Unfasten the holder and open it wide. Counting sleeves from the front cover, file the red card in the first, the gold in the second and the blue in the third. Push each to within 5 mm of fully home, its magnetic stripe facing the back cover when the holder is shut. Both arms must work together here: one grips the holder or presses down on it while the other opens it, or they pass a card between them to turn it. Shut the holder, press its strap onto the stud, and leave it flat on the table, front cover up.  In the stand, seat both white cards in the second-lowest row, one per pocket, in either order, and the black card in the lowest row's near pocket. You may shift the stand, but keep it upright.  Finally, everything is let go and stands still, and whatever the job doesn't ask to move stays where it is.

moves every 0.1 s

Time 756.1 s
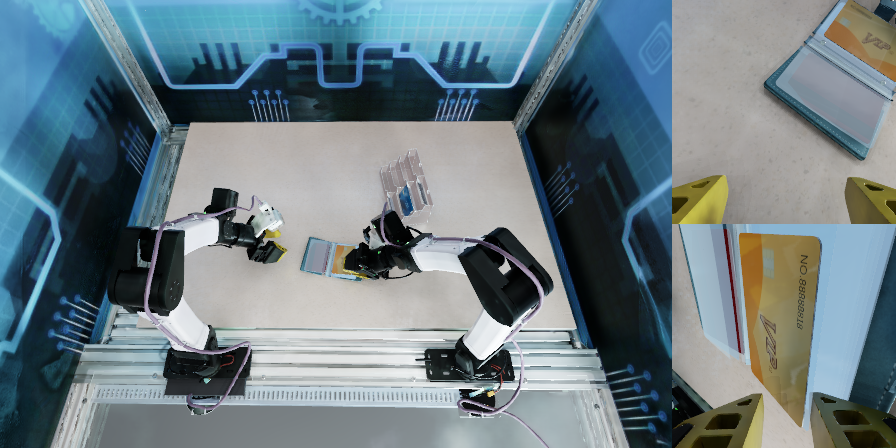C561 R504734346432573505572569492023 L462729365573567515535482408061

R500496501 L503481494516513491500
R500496501 L502483493514512491500
R500496501 L499484493514512491500
R500496501 L498485493514512491500
R500496501 L499486491512511491500
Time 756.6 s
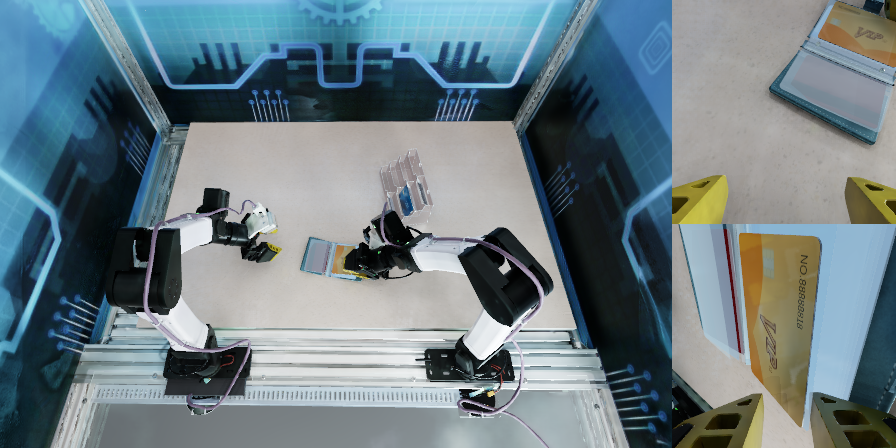C561 R504734346432573505572569492023 L459727366576563517525495403061

R500496501 L503488490508509492500
R500496501 L505489489505508492500
R500496501 L507490488502506493500
R500496501 L506491489501505493500
R500496501 L506491489500504493500
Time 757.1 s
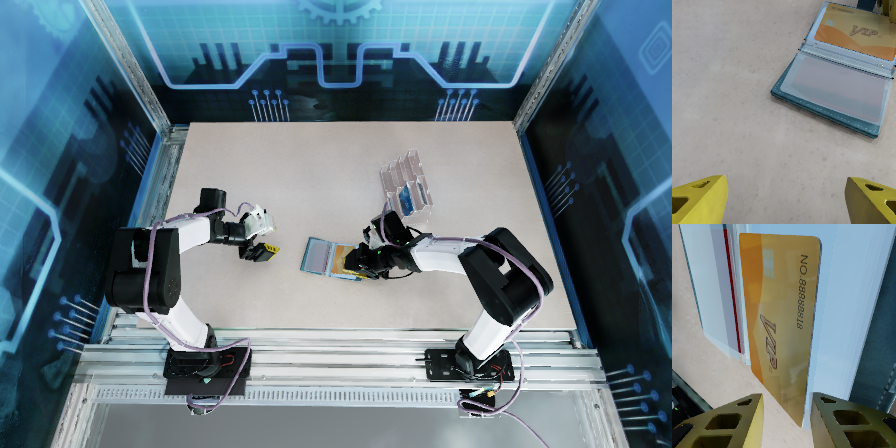C561 R504734346432573505572569492023 L459726366578561517521501402061

R500496501 L506491489499504493500
R500496501 L505492490499503494500
R500496501 L504493492499502495500
R500496501 L503494496500501497500
R500496501 L502495499
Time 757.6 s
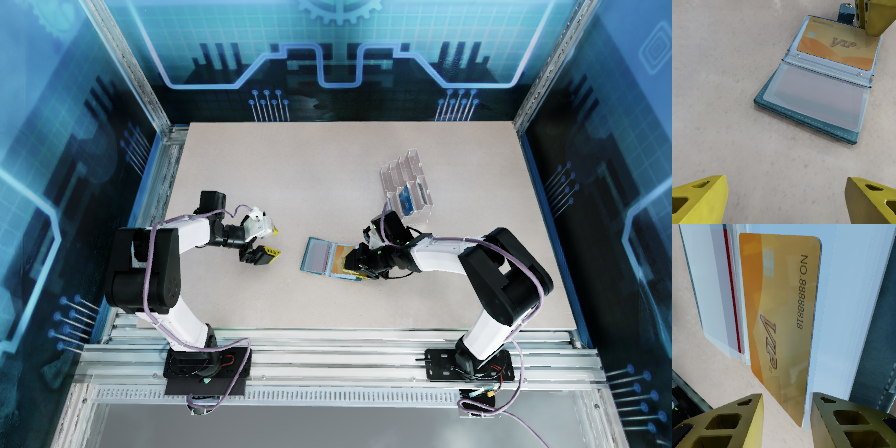C561 R504734346432573505572569492023 L460725363581557514518498402061

R500496501 L501495501
R500496501 L500497501
R500496501
R500496501
R500496501
R500496501
R499492501501500499500
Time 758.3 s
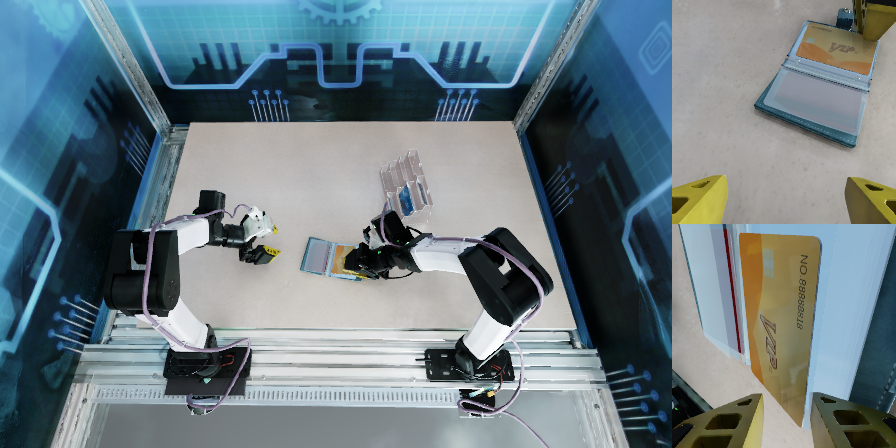C561 R504734346432573505572569492023 L460724363582556514518499402061

R498488502502500499500
R498488502
R498488503503501500500
R498488505504501500500
R497488507505501501500
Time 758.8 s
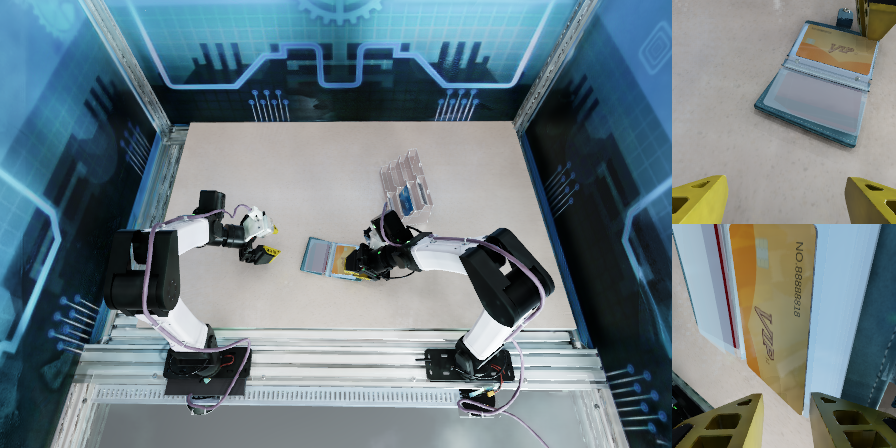C561 R504734345433574503574567490023 L460724363582556514518499402061

R494487508505501501500
R491486509505500501500
R489486510506500501500
R486485511506500502500
R481483511507500503500
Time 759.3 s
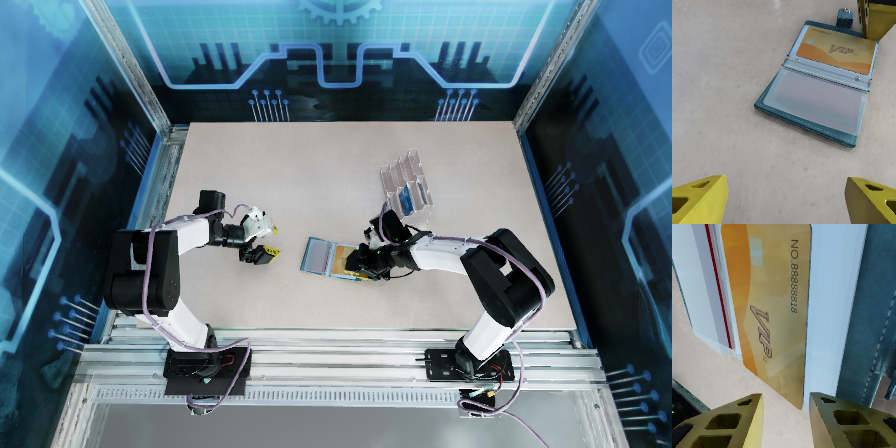C561 R505734345436576503576564488023 L460724363582556514518499402061

R477480512507499504500
R473477513507499505500
R470474515507498506500
R469473517508499507500
R470474517508499508500
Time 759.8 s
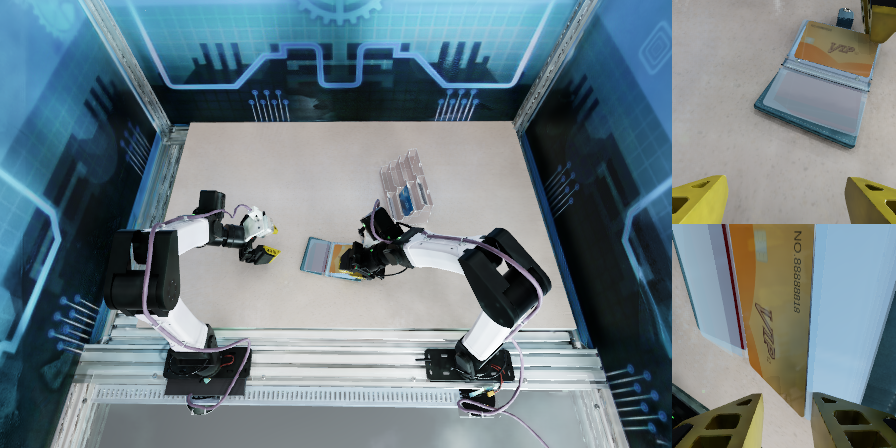C561 R501732345438579503578561487023 L460724363581556514518499402061

R472476515508499508500
R474477515507498508500
R476478515508498508500
R478478515508498508500
R479479514508498509500
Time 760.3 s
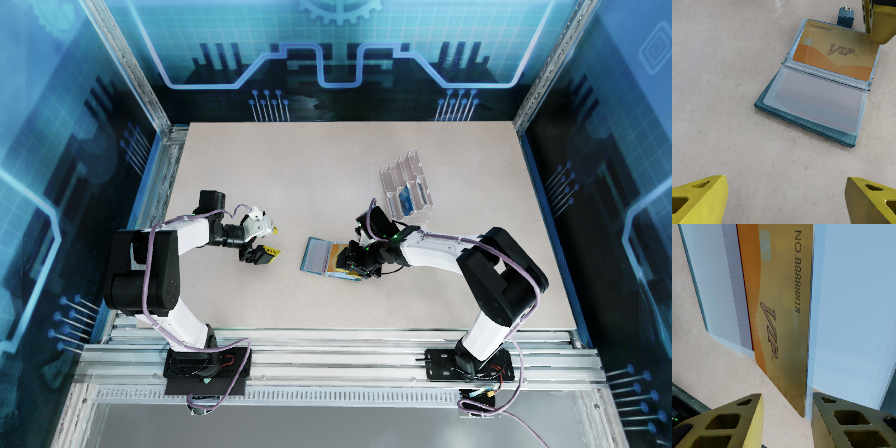C561 R500732345439579503578561486023 L460724363581556514518499402061

R479479514508498509500
R479478515509498509500
R481480514508498509500
R484484512507498508500
R489489509505499506500
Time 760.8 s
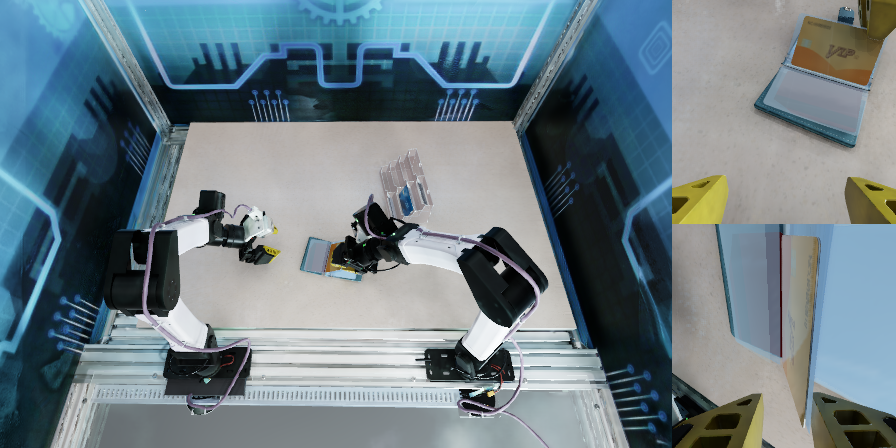C561 R496728348436577506576564490023 L460724363581556514518499402061

R492492505504499505500
R494495503502499503500
R497497501
hold
hold
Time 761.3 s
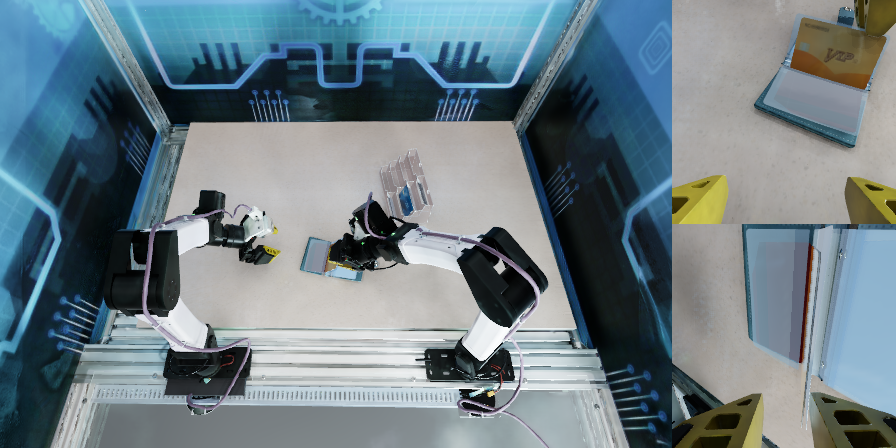C561 R495727349433574507574567492023 L460724363581556514518499402061

hold
hold
hold
hold
hold
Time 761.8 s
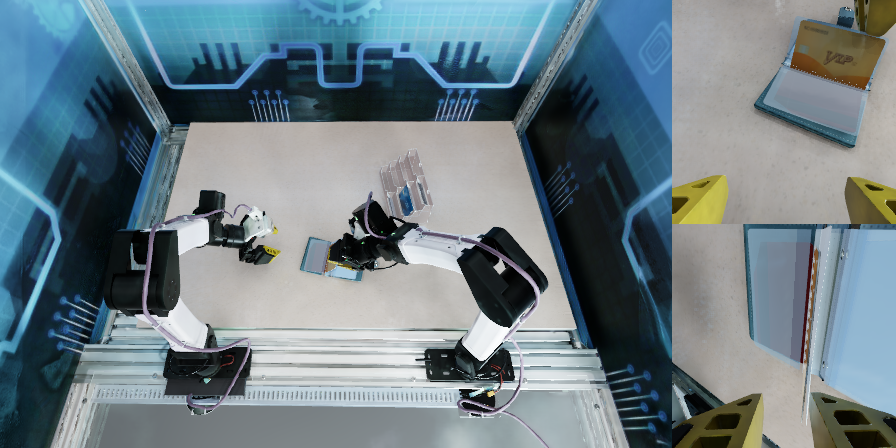C561 R494727349433574507574567492023 L460724363581556514518499402061

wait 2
R499503500
R497504500
R495506500
R494506501
R491504502
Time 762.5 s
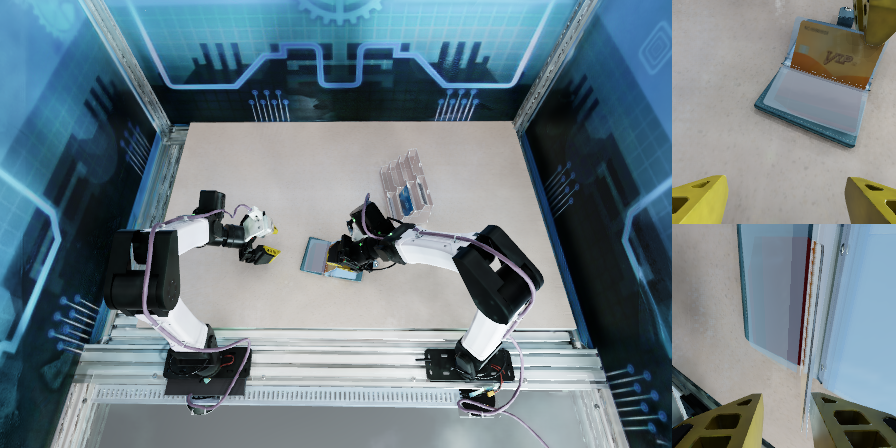C561 R493728348434575506574566492023 L460724363581556514518499402061

R490502504
R490500504
R491499505
R492498505
R491498505
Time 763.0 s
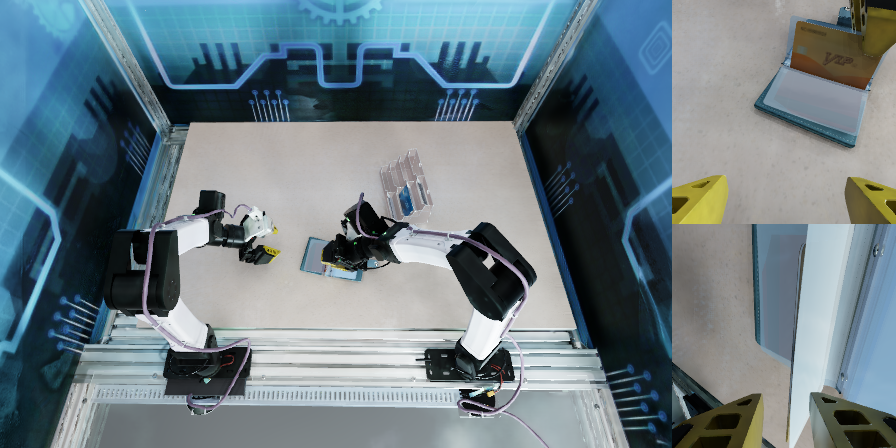C561 R490728349433574505573567493023 L460724363581556514518499402061

R494499504
R497501503
R500503503501503499500
R501503503501503499500
R501503503
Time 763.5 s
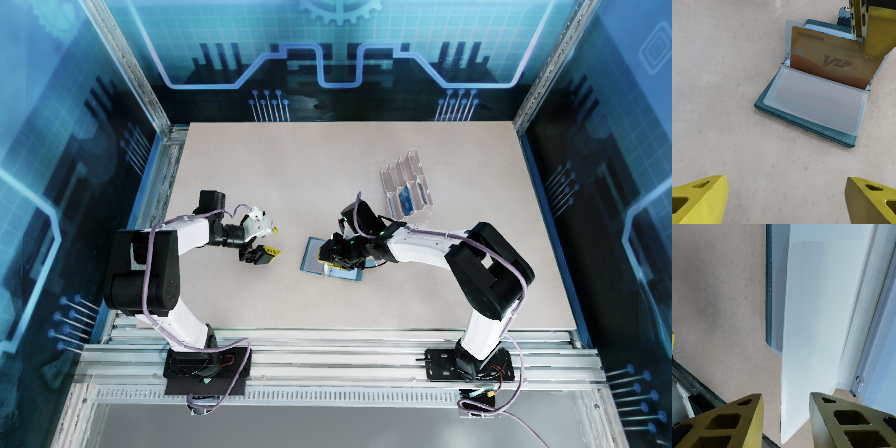C561 R488727349432573505573568493023 L460724363581556514518499402061

R501503503
R502503502
R502503501
R502503500
R502503499
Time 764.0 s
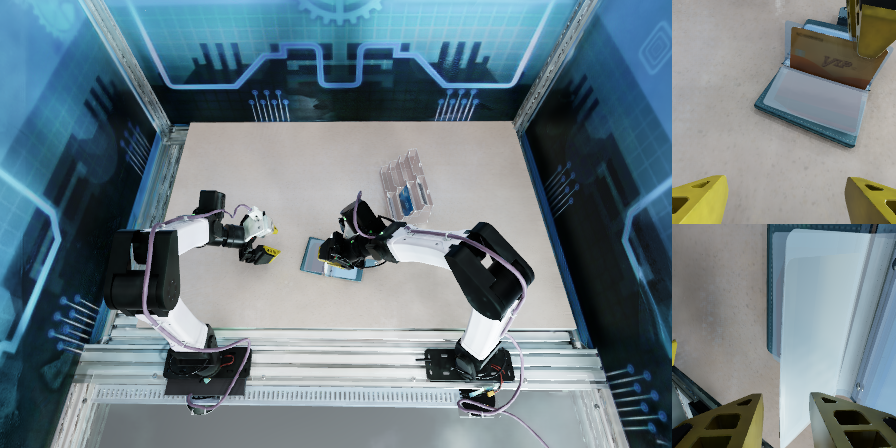C561 R488727350433573508573568492023 L460724363581556514518499402061

R502503498
R502503498
R502503498
R502503498
R502503498
R502502498
R501502498
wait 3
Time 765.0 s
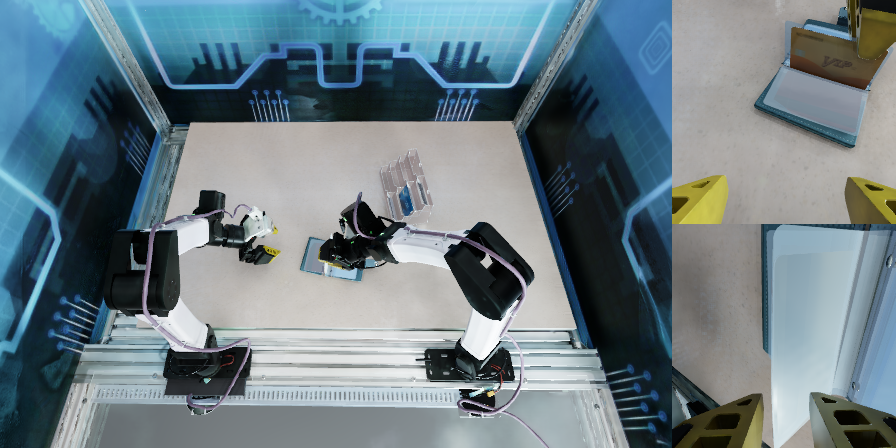C561 R488728350433574508573567492023 L460724363581556514518499402061

R493496502500504500523
R486491506500509500523
R479491508500508500512
R474491511501507501500
R478489515502505502500
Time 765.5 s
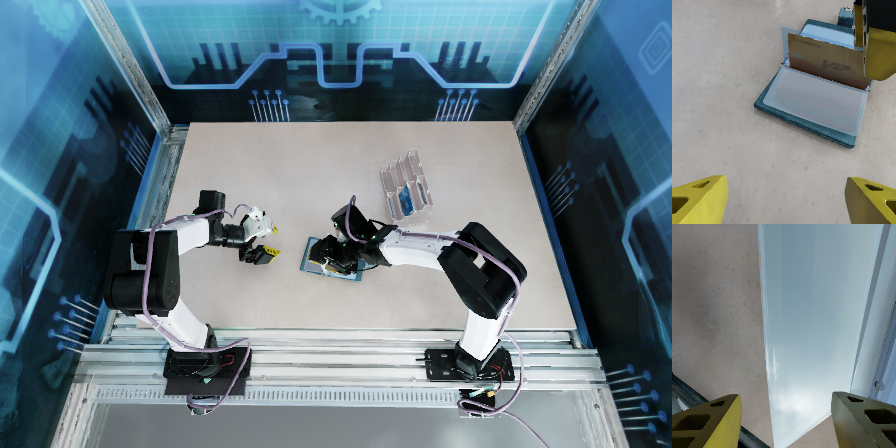C561 R484729349435575508574566487046 L460724363581556514518499402061

R480490514503504502500
R482491513503503502500
R481491512503502502500
R483491512503501503500
R484491512503501503500
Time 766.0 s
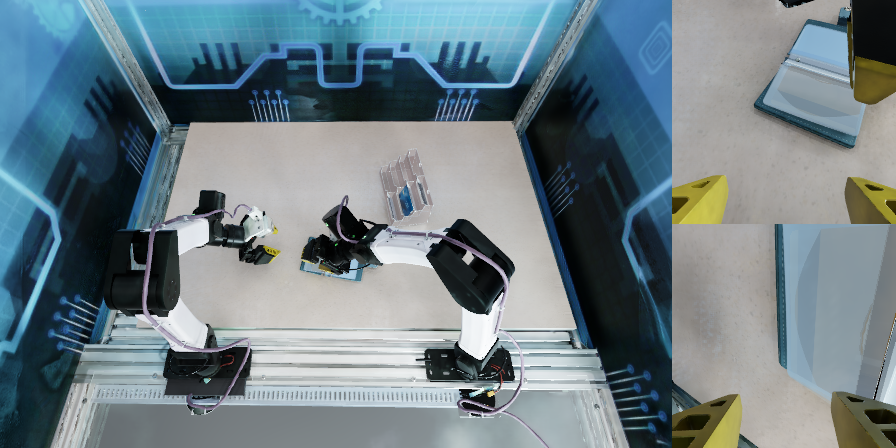C561 R480731350436576509575565485046 L460724363581556514518499402061

R485492512503501503500
R484492511504501503500
R484492510504501503500
R486490510504501503500
R487488511503502503500
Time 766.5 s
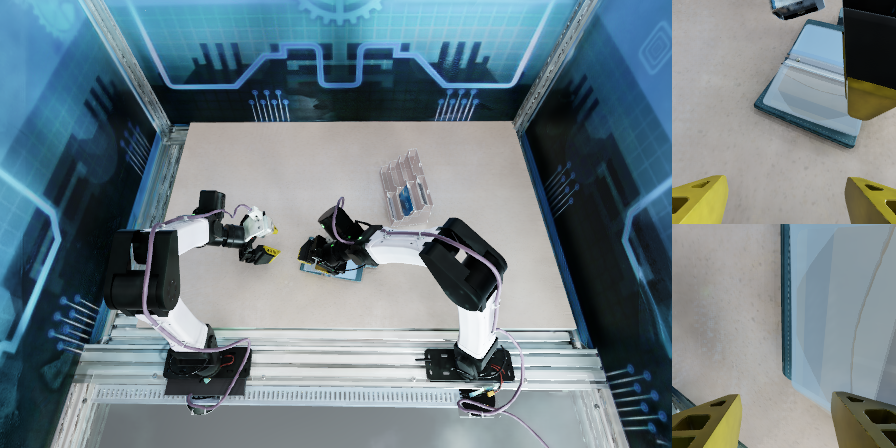C561 R478732350436576509575565485046 L460724363581556514518499402061

R490488511503502503500
R491488510503501503500
R491488509503501503500
R491489509503501503500
R492490508503501502500
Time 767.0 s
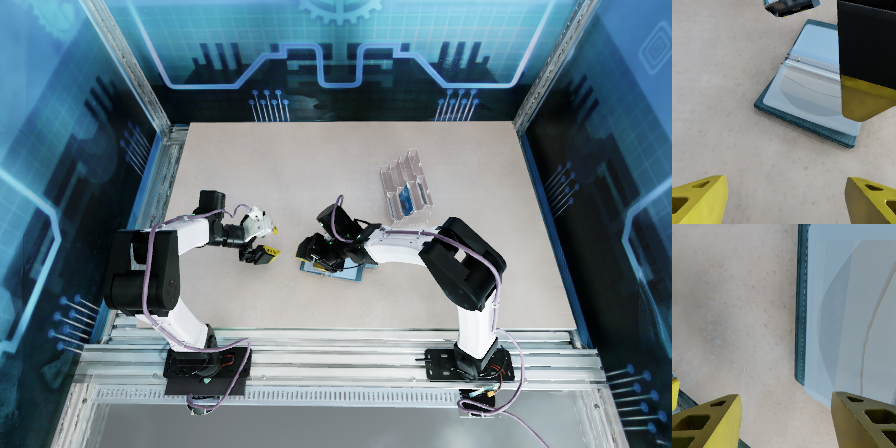C561 R476731352435575511573566486046 L460724363581556514518499402061

R495494505
R498498502
hold
hold
hold
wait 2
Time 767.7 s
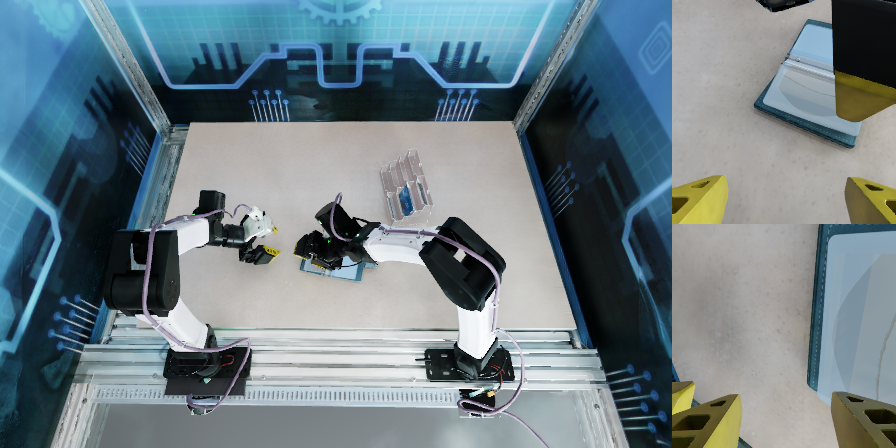C561 R475730353434574512573567486046 L460724363581556514518499402061

R507486498500500500469 L500500500500500500533
R514473497500500500469 L500500500500500500533
R515473497500500500483 L500500500500500500518
R524463499501499495500
R532460501503497488500
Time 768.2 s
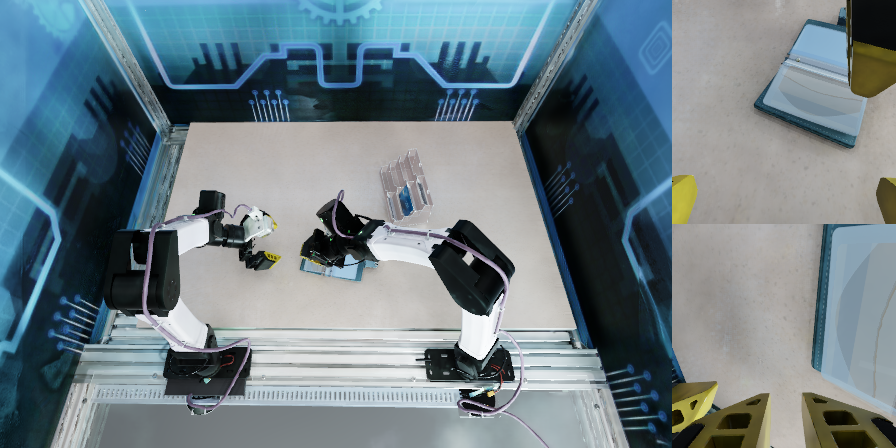C561 R477724352436576512574565487016 L460724363581556514518499402093

R535465502503497486500
R543468507504497482500
R550475507503496479500
R549480506502496479500
R552481509502496478500
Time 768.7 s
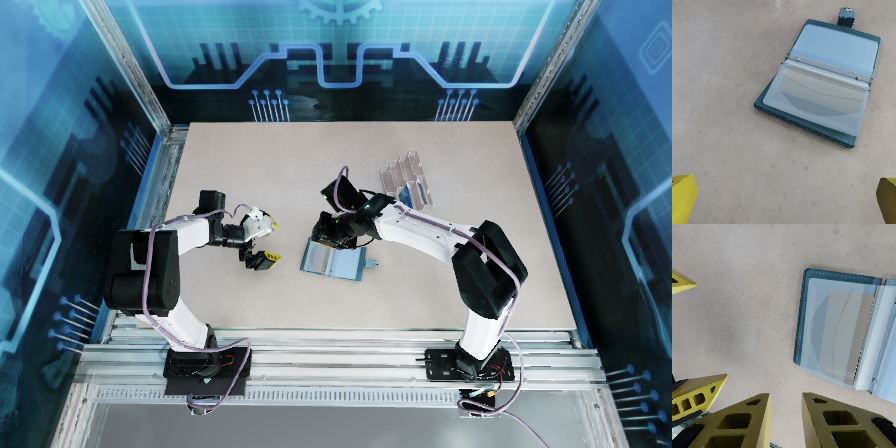C561 R486713358449585515585552492016 L460724363581556514518499402093

R554482509502495477500
R550484509501496479500
R552488511501496477500 L509498498500502499500
R554494512500495475500 L519496496500503498500
R551499510498495476500 L521495495501503498500
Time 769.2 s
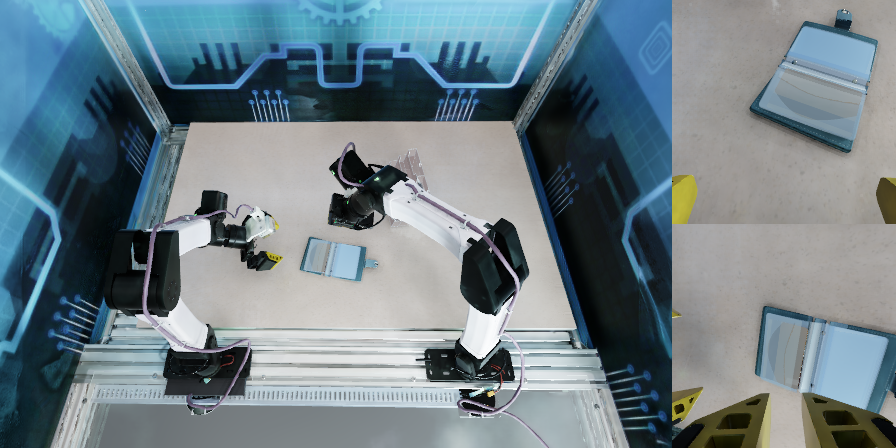C561 R498704366466592520594535499016 L462724362582556512517497401093

R553503512498496474500 L526493495502504498500
R555504512497496473500 L526491497503504498500
R551503511498496476500 L524491500503504498500
R553503513498496475500 L525491499503503498500
R555503514498496474500 L526492499502503498500
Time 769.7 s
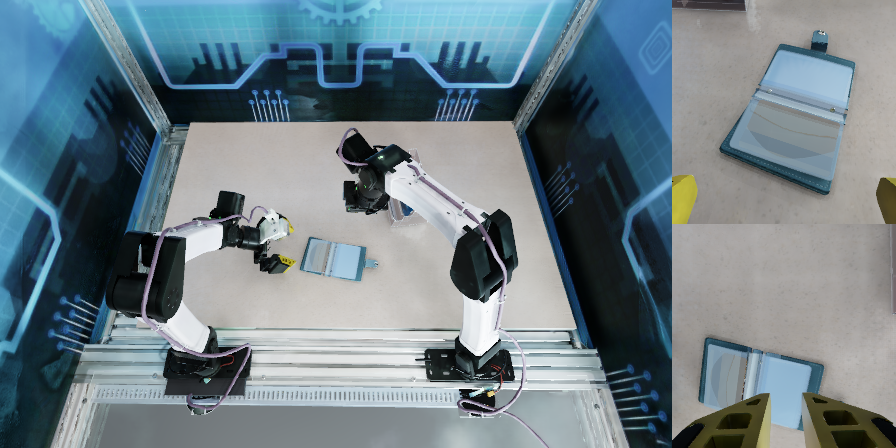C561 R511703375487597523599513502016 L472722359584554507511496401093

R550503513498496476500 L524492500503503498500
R552504514498496475500 L525492500503503498500
R554505515498496474500 L526491501504503498500
R550504513497496476500 L524492501504502498500
R551507515498496475500 L516493503504501499500
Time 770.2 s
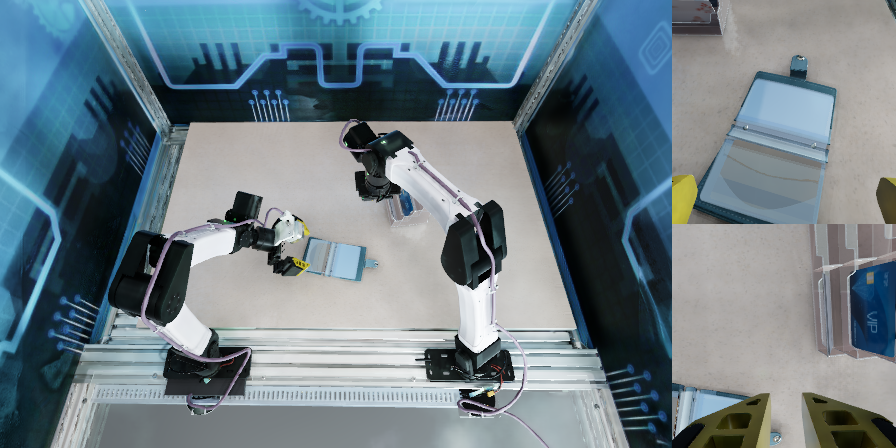C561 R523704385508596527599490506016 L481721356585552502505496400093

R550508513497496476500 L507495506504499499500
R548508512497496476500 L503496507504499500500
R540505506497497481500 L503496506504499500500
R536505504497498483500 L503497505504500500500
R532505502497498485500 L503497505504500500500
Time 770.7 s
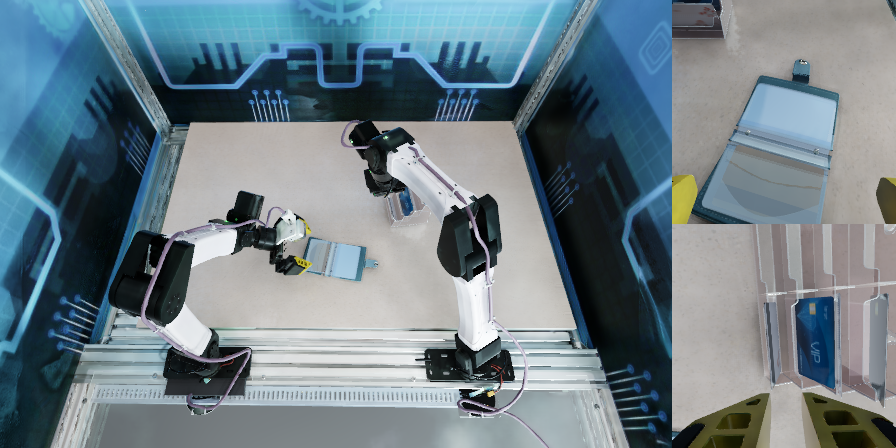C561 R532706391524592530596472509016 L482720356585552503506496400093

R531507502497499485500 L503497504504500500500
R530509502496499486500 L502497503
R528509501496500488500 L501498502
R526509500496500489500
R524508500497500490500
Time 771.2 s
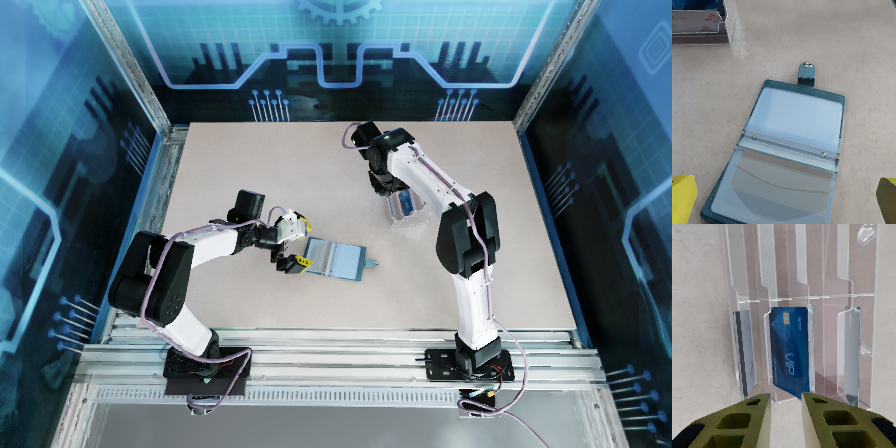C561 R537708393532590531593463510016 L482720357585552505506499400093

R524509500497500490500
R524510500497500490500
R523511497496500490500
R521511495495500491500
R519511493494500492500
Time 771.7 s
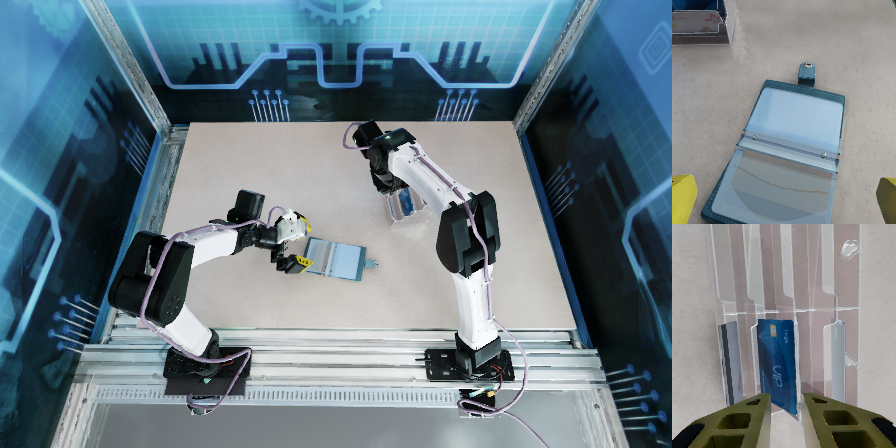C561 R539708395535587533591460510016 L482720357585552505506500400093

R518511492494501493500
R517510492494501493500
R517510492494501494500
R516509492494501494500
R511506493496500496500
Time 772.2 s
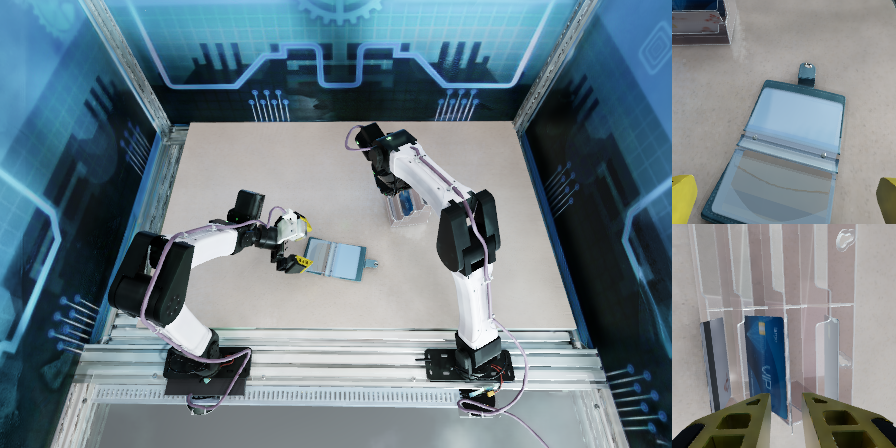C561 R542710395539587531590457510016 L482720357585552505506500400093

R506502495497500497500
R502500495
R501498497
R500498498
R499498499
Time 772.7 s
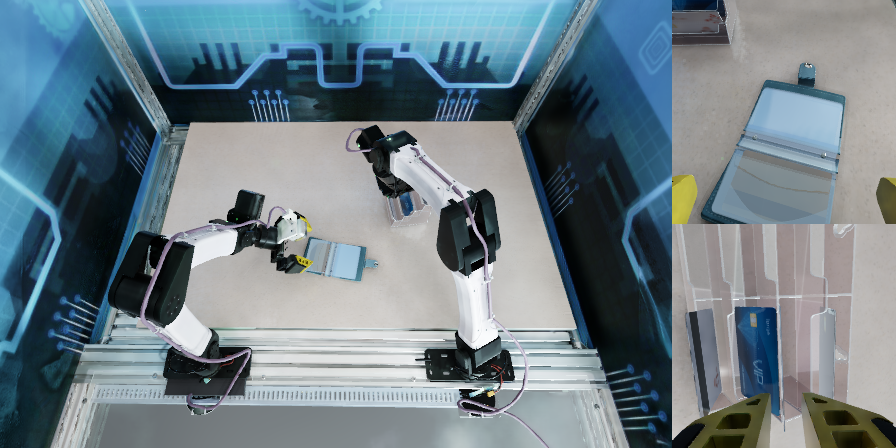C561 R544711394541587528588455511016 L482720357585552505506500400093

R498498500
R498498501
R498498501
R498498501
R498498502
R498498502
R499498502
R499498501
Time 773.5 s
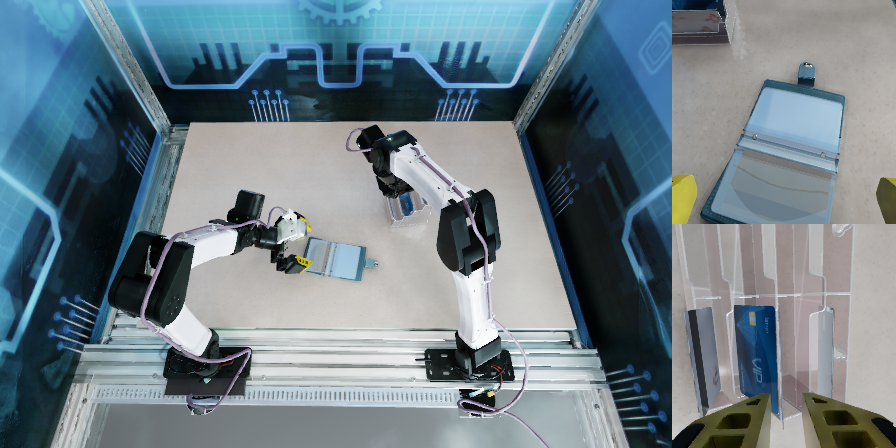C561 R544710394541587528588455511016 L482720357585552505506499400093

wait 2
R502506501
R505512502501500499500
R506516502501500498500
R506515501
R507513503
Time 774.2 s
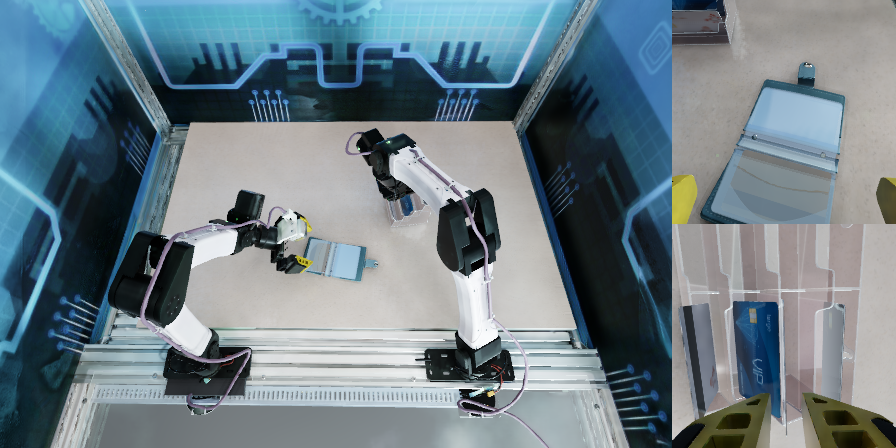C561 R544713393542586528588454512016 L482720357585552505506499400093

R507513504
R508514503
R509514502
R508513502
R508513502
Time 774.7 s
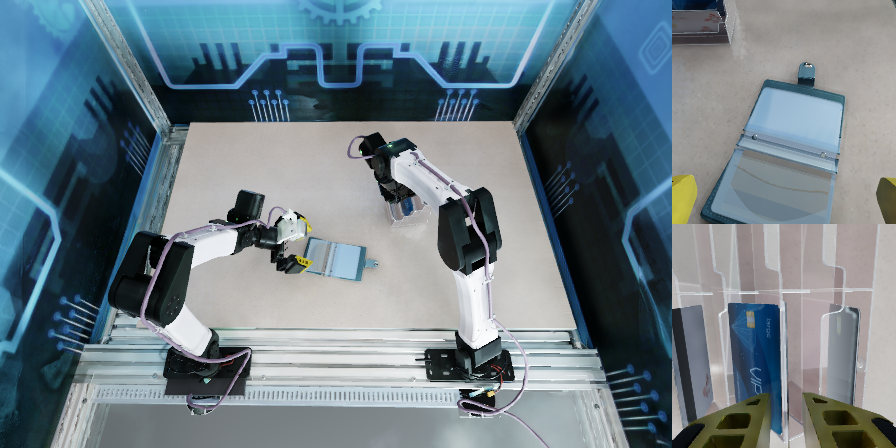C561 R546717393543586527587453512016 L482720357585552505506499400093

R507509503
R505506503
R504504502
R504504501
R504504500
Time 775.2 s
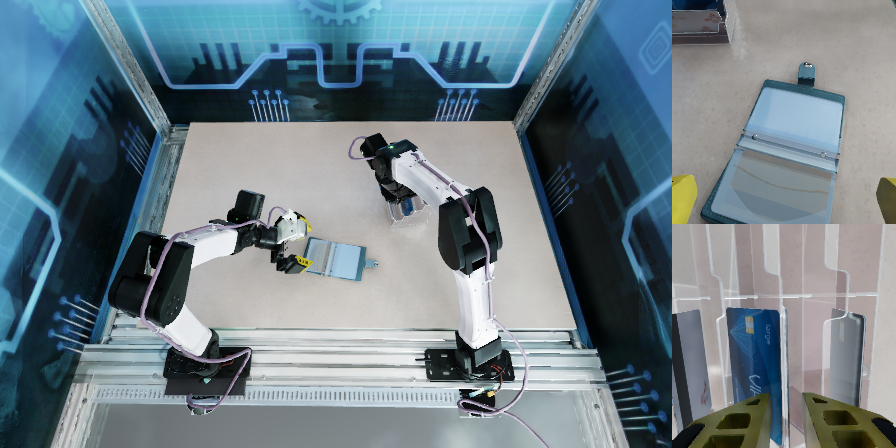C561 R546718394542586528588453512016 L482720357585552505506499400093

R504504500
R504502500
R502498501
R501497501
R500496501
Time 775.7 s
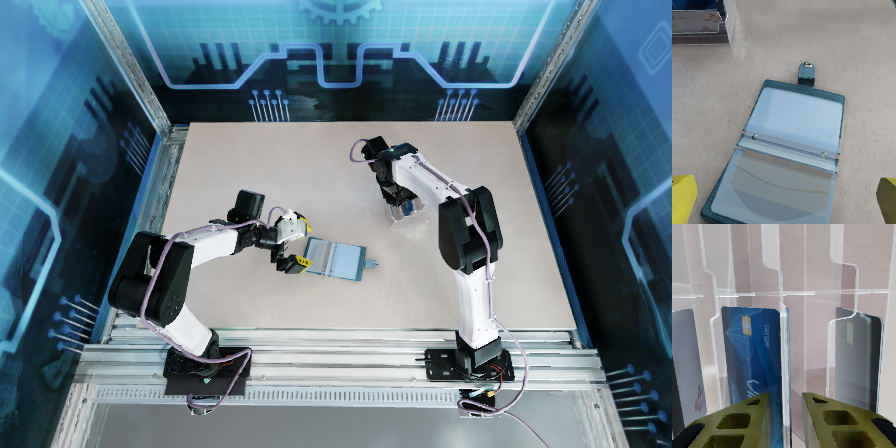C561 R547720394543586528587453511016 L482720357585552505506499400093

R500496500
R500495500
R500495500
R500495500
R500496500
R500496500
R500496500
R500498500
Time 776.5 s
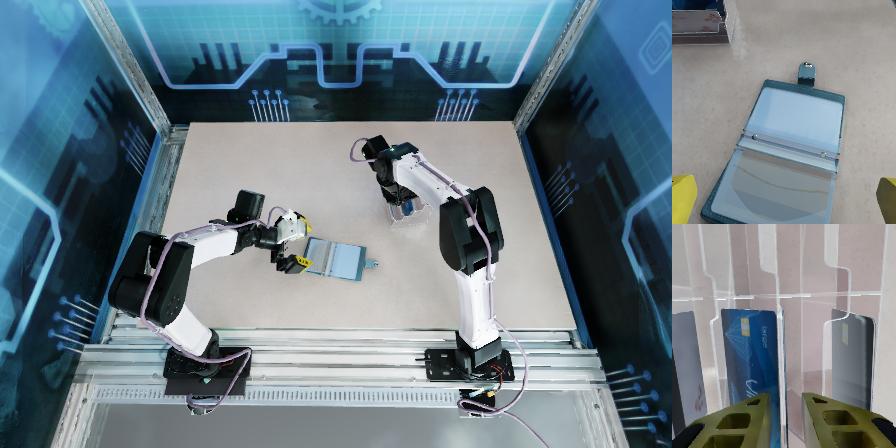C561 R547719394543586529588453511016 L482720357585552505506499400093

hold
hold
hold
R500500500499500500485
R500499500500500500485
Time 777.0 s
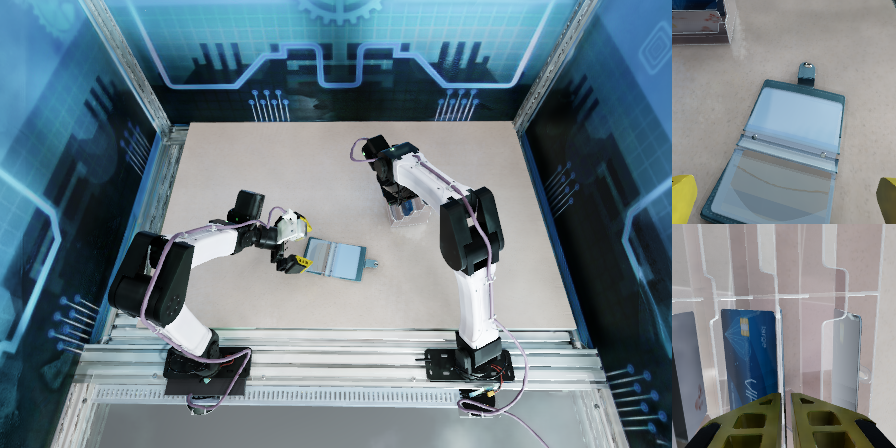C561 R547719394542586529588453511003 L482720357585552505506499400093

hold
hold
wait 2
R495490500
R490479499
R488473498
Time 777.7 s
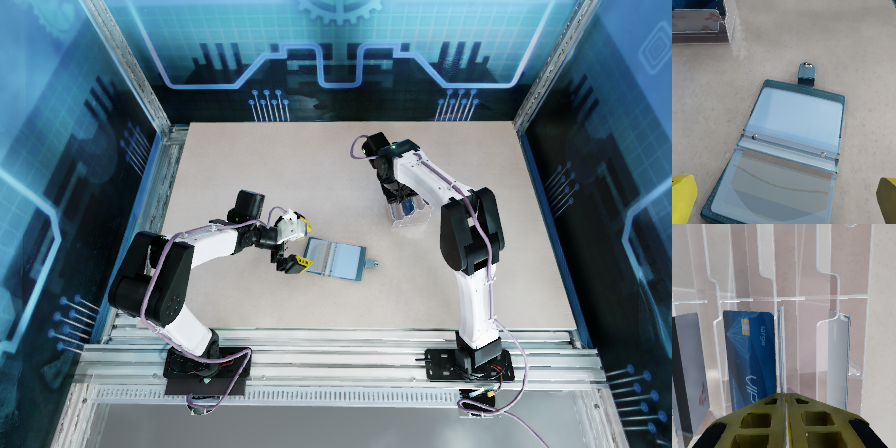C561 R547715395542586530588453510000 L482720357585552505506499400093

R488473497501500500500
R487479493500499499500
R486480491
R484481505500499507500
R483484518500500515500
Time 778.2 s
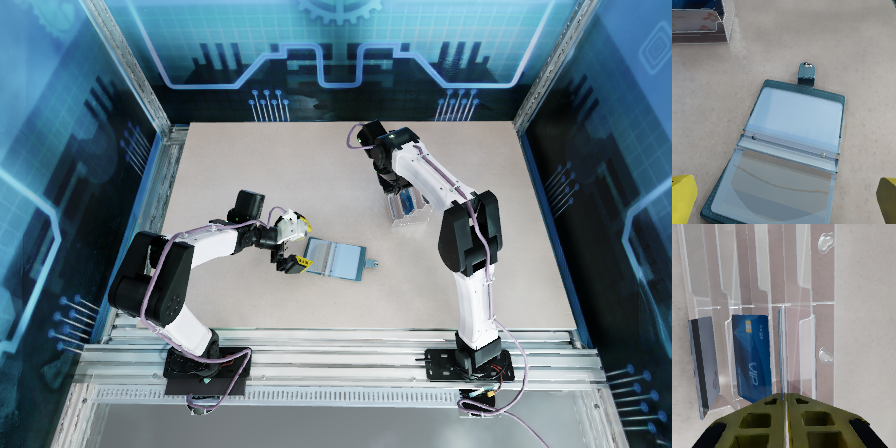C561 R543705397539586534589456510000 L482720357585552505506499400093

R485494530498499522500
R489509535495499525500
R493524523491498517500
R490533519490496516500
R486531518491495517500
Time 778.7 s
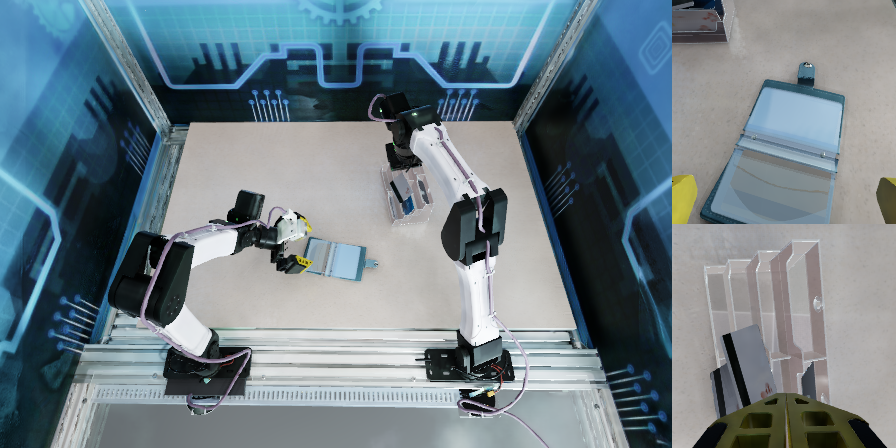C561 R544702408520591535597476506000 L482720357585552505506499400093

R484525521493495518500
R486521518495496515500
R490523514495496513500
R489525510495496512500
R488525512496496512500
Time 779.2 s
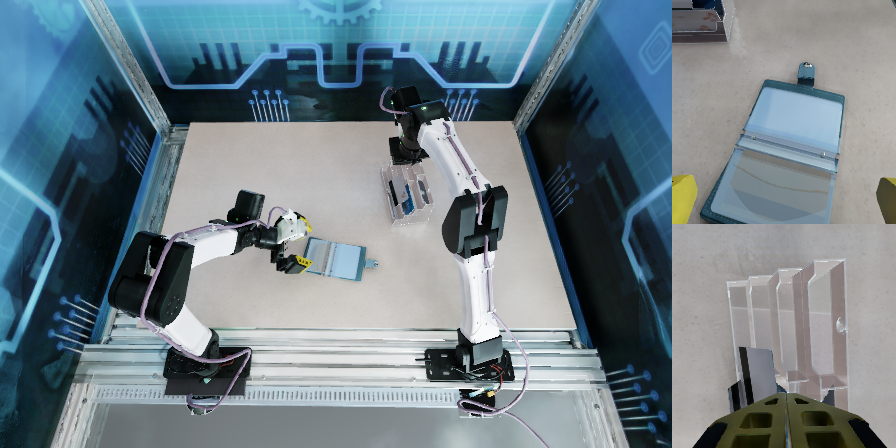C561 R544704412507594533599490509000 L482720357585552505506499400093

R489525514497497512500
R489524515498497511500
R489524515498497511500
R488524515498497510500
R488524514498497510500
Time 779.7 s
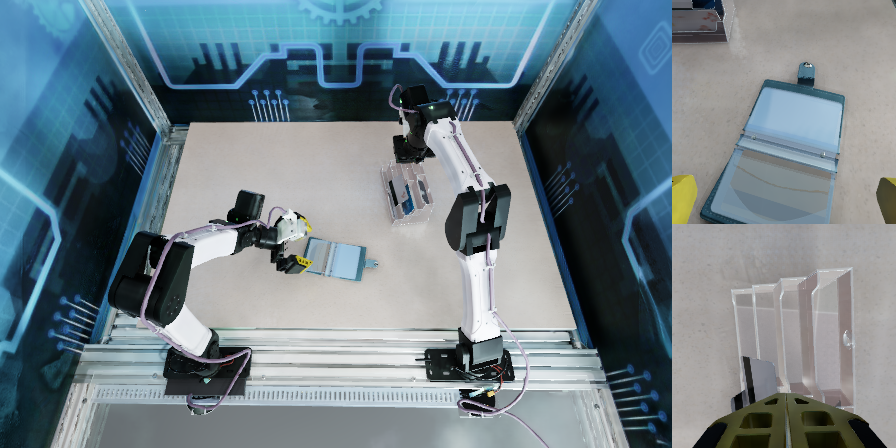C561 R545706415499595532600498509000 L482720357585552505506499400093

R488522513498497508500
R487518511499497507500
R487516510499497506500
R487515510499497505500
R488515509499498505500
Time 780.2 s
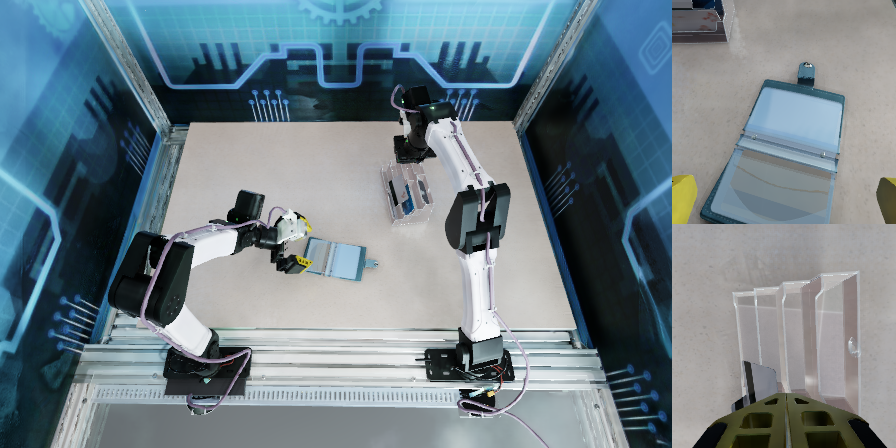C561 R545708416496595532600501509000 L482720357585552505506499400093

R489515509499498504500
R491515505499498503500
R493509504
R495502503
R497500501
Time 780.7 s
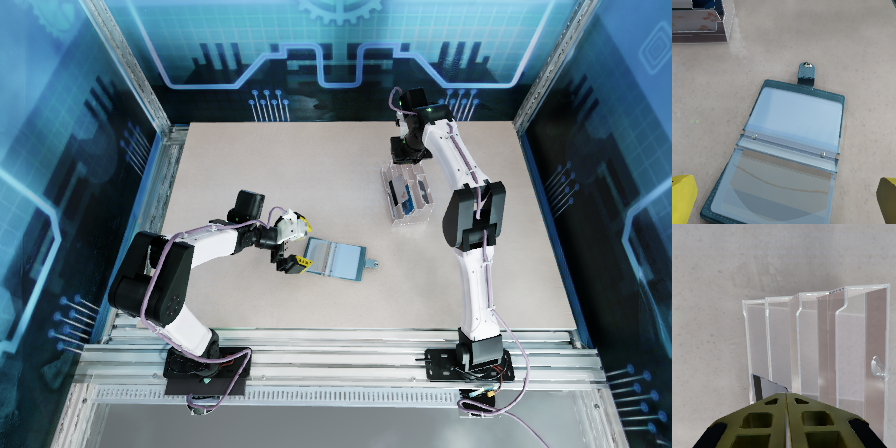C561 R543711418493595531599504511000 L482720357585552504506499400093

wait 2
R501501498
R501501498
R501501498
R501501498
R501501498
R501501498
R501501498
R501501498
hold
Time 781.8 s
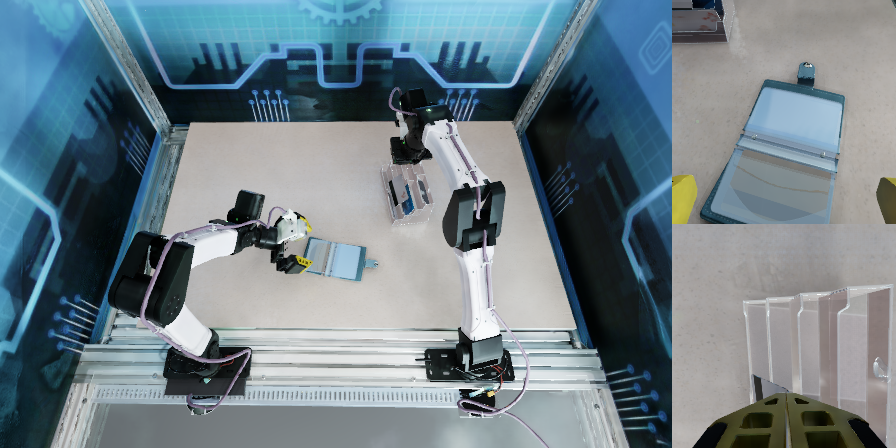C561 R543712418492595531599504511000 L482720357585552504506499400093

hold
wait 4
R492497494503508499500
R484496488506515497500
R478492482509522495500
R473479484515526494500
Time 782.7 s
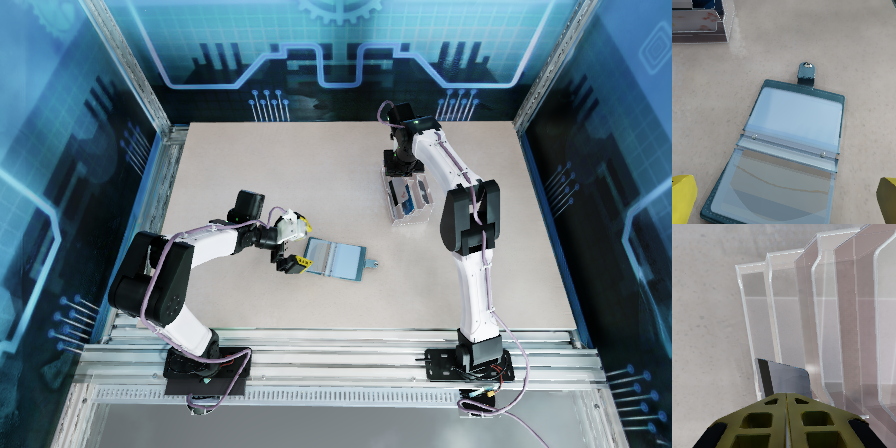C561 R538719411500596528600499501000 L482720357585552504506499400093

R476472488520529494500
R483474488520531494500
R491481487520533494500
R494487485519533494500
R496491482519533493500
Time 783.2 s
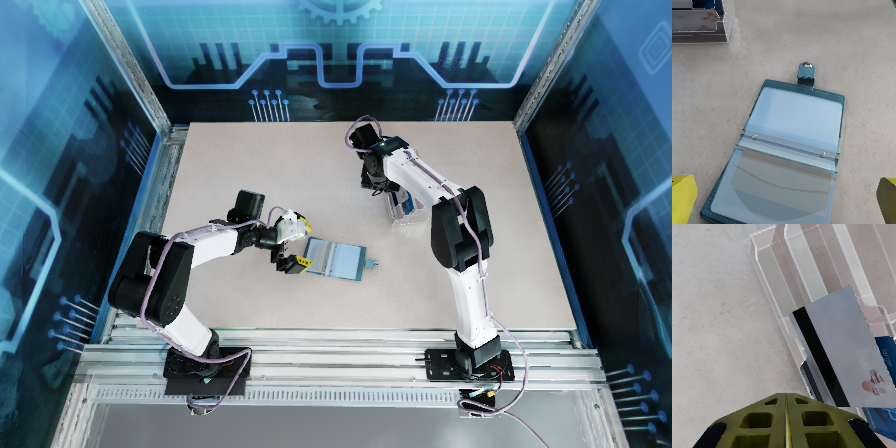C561 R528719402519590538596491472000 L482720357585552504506499400093

R497491482519533493500
R499492481519533493500
R503495479519533493500
R508504476516533491500
R513513472513533489500
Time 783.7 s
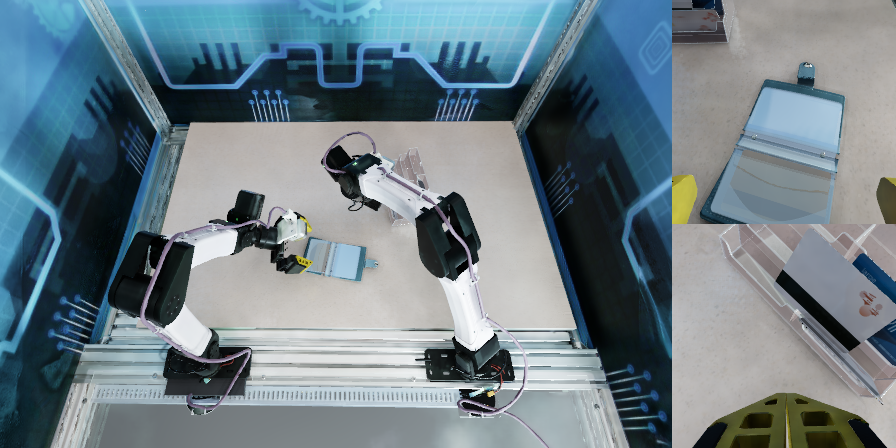C561 R523719395537581545580497440000 L482720357585552504506499400093

R517521472511532488500
R519525472511532487500
R517514480509523488500
R518510484509521488500
R517505488509519489500
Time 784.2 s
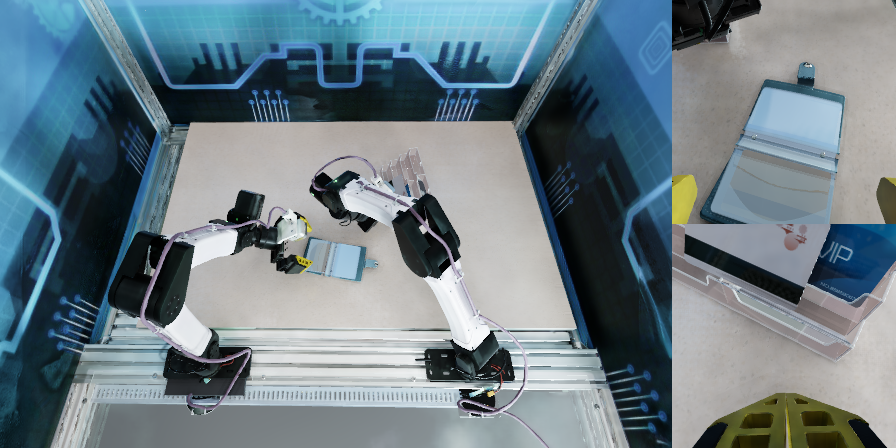C561 R525729387555575538558498418000 L482720357585552504506499400093

R516505490509518489500
R514503490506513490500
R513501492503508490500
R513499494502504491500
R513500495501501491500
